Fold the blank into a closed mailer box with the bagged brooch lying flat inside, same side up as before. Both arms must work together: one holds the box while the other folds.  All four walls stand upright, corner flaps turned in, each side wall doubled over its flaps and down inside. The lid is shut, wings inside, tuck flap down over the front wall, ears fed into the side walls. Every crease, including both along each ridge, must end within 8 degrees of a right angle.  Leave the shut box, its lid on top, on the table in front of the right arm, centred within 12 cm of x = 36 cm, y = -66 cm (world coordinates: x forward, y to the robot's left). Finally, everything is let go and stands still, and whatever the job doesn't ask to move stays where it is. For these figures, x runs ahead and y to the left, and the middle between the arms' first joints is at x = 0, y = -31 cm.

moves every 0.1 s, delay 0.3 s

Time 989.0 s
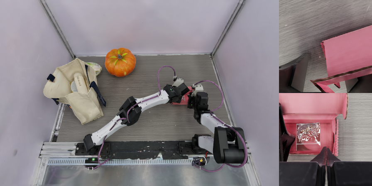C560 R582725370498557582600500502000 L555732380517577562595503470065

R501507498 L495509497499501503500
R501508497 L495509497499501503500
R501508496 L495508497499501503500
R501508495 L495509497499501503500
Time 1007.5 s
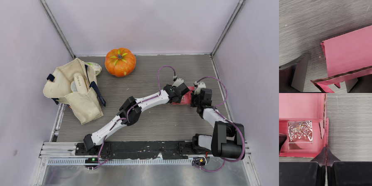C560 R587726371497565576600501503000 L555732380517577562595503470065

R502487511505500499500 L495509497499501503500
R502487512506500499500 L495508497499501503500
R502487512506500499500 L495509497499501503500
R502488511506500499500 L495509497499501503500
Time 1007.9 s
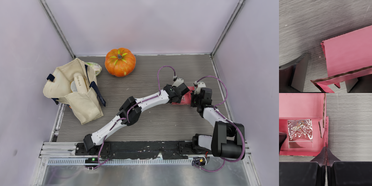C560 R587726370497567574600502503000 L555732380517577562595503470065

R501490509506499499500 L495509497499501503500
R501493507505500499500 L495509497499501503500
R501494505504500499500 L495509497499501503500
R501497503 L495509497499501503500
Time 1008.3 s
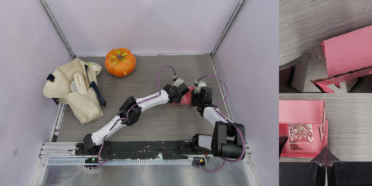C560 R587724372497566575600501503000 L555732380517577562595503470065

L495509497499501503500
L495508497499501503500
L495509497499501503500
R500502498 L495509497499501503500
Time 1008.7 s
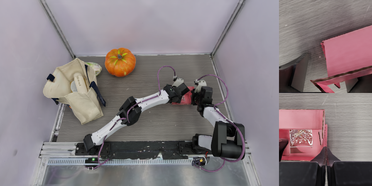C560 R587723373497563578600501503000 L555732380517577562595503470065

R499502497 L495509497499501503500
R499503497 L495508497499501503500
R499503497 L495509497499501503500
R499504497 L495509497499501503500
R499504497 L495509497499501503500
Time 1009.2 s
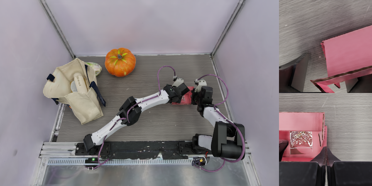C560 R588722374498562578600500503000 L555732380517577562595503470065

R499504497 L495509497499501503500
R497502490 L495508497499501503500
R495501482 L495508497499501503500
R490502472502499501500 L495509497499501503500
R487505467505500501500 L495509497499501503500
R488509471503500502500 L495509497499501503500
R491515479 L495509497499501503500
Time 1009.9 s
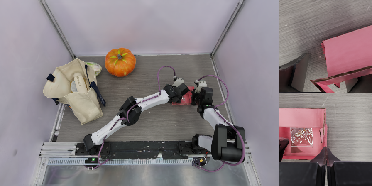C560 R587721372498561579600499503000 L555732380517577562595503470065

R494516488 L495509497499501503500
R495518490498502502500 L495508497499501503500
R496517494 L495509497499501503500
R498511501 L495509497499501503500
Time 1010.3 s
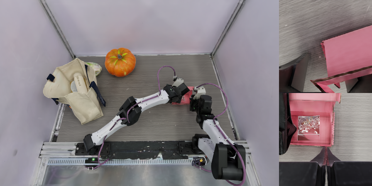C560 R584722364496556583600499505000 L555732380517577562595503470065

R500506504 L495509497499501503500
R500506505 L495508497499501503500
R499506504 L495509497499501503500
R499506503 L495509497499501503500
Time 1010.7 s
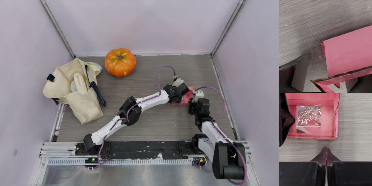C560 R582727361496558581600500505000 L555732380517577562595503470065

R499505504 L495509497499501503500
R499503505 L495508497499501503500
R499502506 L495509497499501503500
R499502506 L495509497499501503500
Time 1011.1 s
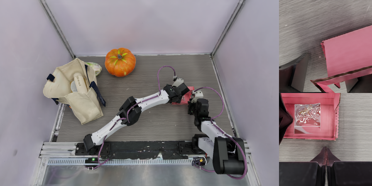C560 R582730362496558581600500505000 L555732380517577562595503470065

R499501505 L495508497499501503500
R499500504 L495509497499501503500
R499499503 L495509497499501503500
R499499503 L495508497499501503500
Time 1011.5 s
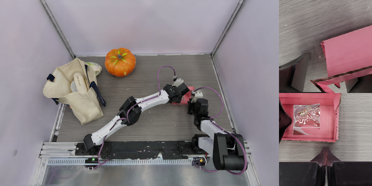C560 R583731363497558581600500505000 L555732380517577562595503470065

R499500502 L495509497499501503500
L495509497499501503500
L495509497499501503500
L495509497499501503500
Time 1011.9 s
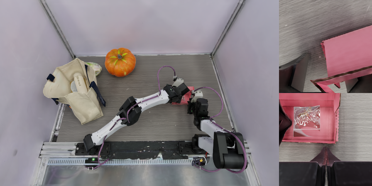C560 R582731363497557582600500504000 L555732380517577562595503470065

L495509497499501503500
R500499502 L495509497499501503500
R500498503 L495509497499501503500
R500498504 L495509497499501503500
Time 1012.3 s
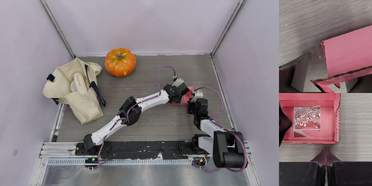C560 R582731363497557582600501503000 L555732380517577562595503470065

R500497505 L495509497499501503500
R500496507 L495508497499501503500
R500494508 L495509497499501503500
R500493509 L495509497499501503500
R500492509 L495509497499501503500
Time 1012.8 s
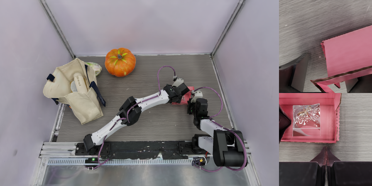C560 R582732363497559581600501503000 L555732380517577562595503470065

R500492509 L495509497499501503500
R500492509 L495509497499501503500
R500492509 L495509497499501503500
R500492509 L495509497499501503500
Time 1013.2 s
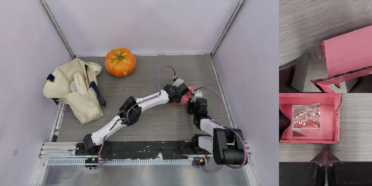C560 R582732363497559581600501503000 L555732380517577562595503470065

R500492508 L495509497499501503500
R500492507 L495509497499501503500
R500492507 L495509497499501503500
R500493506 L495509497499501503500
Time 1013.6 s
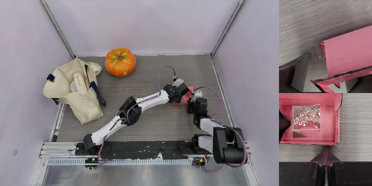C560 R582732364497559581600501503000 L555732380517577562595503470065

R500495504 L495509497499501503500
R500498501 L495509497499501503500
L495509497499501503500
L495508497499501503500
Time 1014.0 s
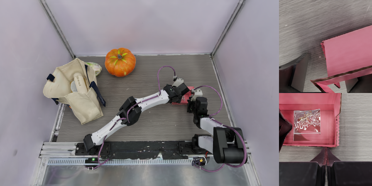C560 R582731366497558582600501504000 L555732380517577562595503470065

L495509497499501503500
R500501498 L495508497499501503500
R500501496 L495509497499501503500
R501500493 L495509497499501503500
R502500490 L495509497499501503500
R502502489 L495509497499501503500
R502508488497500500500 L495509497499501503500
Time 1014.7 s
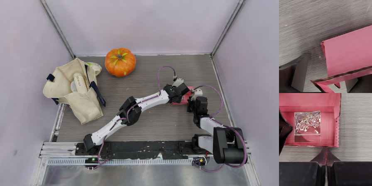C560 R582730366497557582600501504000 L555732380517577562595503470065

R502513488495500499500 L495509497499501503500
R502515488494500499500 L495509497499501503500
R502515488494500500500 L495509497499501503500
R503514489495500500500 L495509497499501503500
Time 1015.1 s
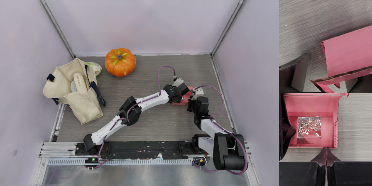C560 R582726366497553584600501504000 L555732380517577562595503470065

R502512490496500500500 L495508497499501503500
R500510492497499500500 L495509497499501503500
R499507495 L495508497499501503500
R499502499 L495509497499501503500
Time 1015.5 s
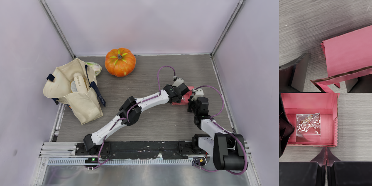C560 R583728365497555583600501503000 L555732380517577562595503470065

L495509497499501503500
L495509497499501503500
L495509497499501503500
L495509497499501503500
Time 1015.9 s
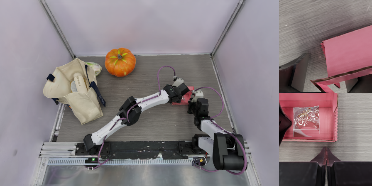C560 R583730363497558582600501503000 L555732380517577562595503470065

L495509497499501503500
L495509497499501503500
L495509497499501503500
R504494497 L496507497499501503500
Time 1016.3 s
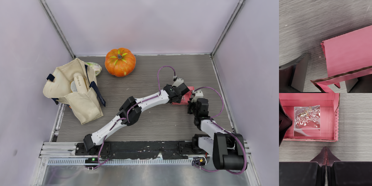C560 R582730363496558582600501504000 L555732380517577562595503470065

R508490493 L496505498499501503500
R509488492 L497501498499501503500
R506489492 L497498498499501503500
R502495492497499500500 L498492498499501503500
R502497493496498500500 L497486498
R501495497497499500500 L498478497
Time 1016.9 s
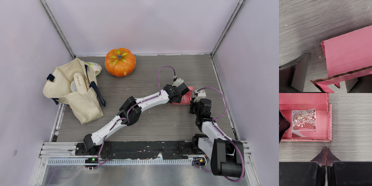C560 R585727362498555584600501502000 L555732380517577562595503470065

R501493500 L499469497
R499491503 L502462497
R499490505 L506457498502502496500
R499489506 L508457499502503495500
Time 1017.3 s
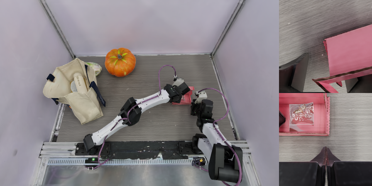C560 R586728359498558582600501502000 L554732379513579560595507470065

R500488506 L508464499502503495500
R500490506 L510468498502503495500
R500494503 L511472497502503495500
L512472498502503494500
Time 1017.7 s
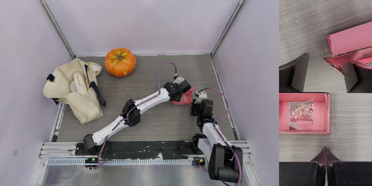C560 R586727359497559581600501502000 L552726379511580559595509470065

L514469498503503493500
L516465498503503492500
L518462498503503491500
L518462499504503490500
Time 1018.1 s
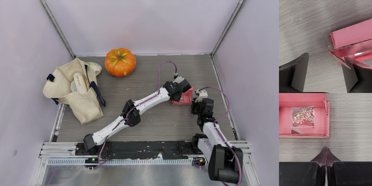C560 R586725360497557582600501503000 L550724378509581558594512469065

L519461499504502490500
L520461500504502489500
L520461500504502489500
L521461500504502489500
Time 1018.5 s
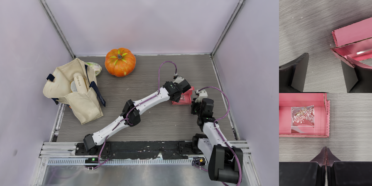C560 R586725360497558582600501503000 L549725377508581557594513468065

L519463501504502490500
L516467502503501491500
L514471501502501492500
L511478500502501494500
